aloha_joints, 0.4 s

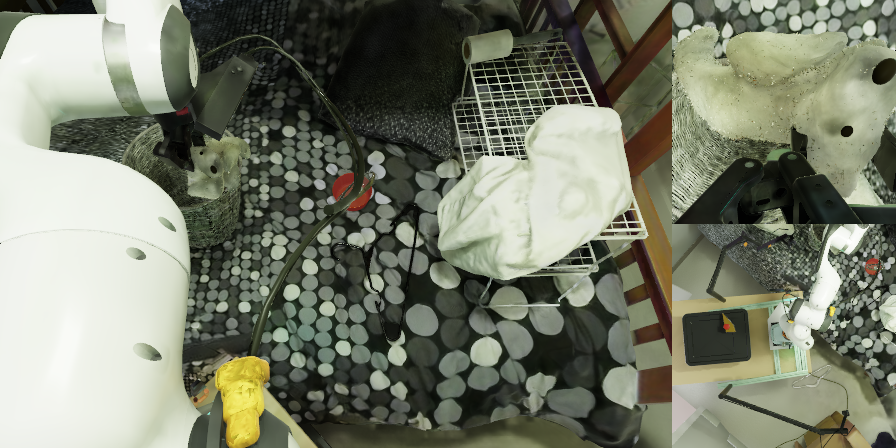R joints 35 0 22 -99 5 102 -65, 296 496 475, -7 8 -99, -87 -50 2, 44. Camera 183 31 1011, 32 32 -89, 71 -71 0
[0.616, 0.006, 0.379, -1.735, 0.094, 1.788, -1.131, 0.50]

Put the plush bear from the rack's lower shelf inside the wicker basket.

[0.688, 0.168, 0.428, -1.552, 0.051, 1.775, -1.047, 0.06]
